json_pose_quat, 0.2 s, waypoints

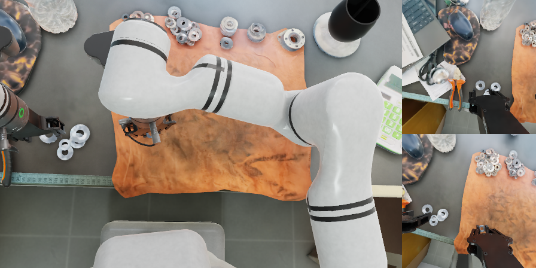R 294 25 42, 0 0 -100, 26 -97 0, 22. L 286 222 40, 0 1 -100, 16 -99 -1, 48. Camera 150 -1 698, 20 -10 -97, -2 -99 10
{"right": {"position": [0.294, 0.025, 0.042], "rotation": [0.001, 0.991, 0.132, 0.000], "gripper": 0.022}, "left": {"position": [0.286, 0.222, 0.040], "rotation": [0.003, -0.997, -0.083, 0.000], "gripper": 0.048}}

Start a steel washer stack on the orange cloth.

{"right": {"position": [0.301, 0.028, 0.026], "rotation": [-0.002, 0.992, 0.130, 0.000], "gripper": 0.016}, "left": {"position": [0.294, 0.223, 0.020], "rotation": [0.001, -0.997, -0.083, 0.002]}}
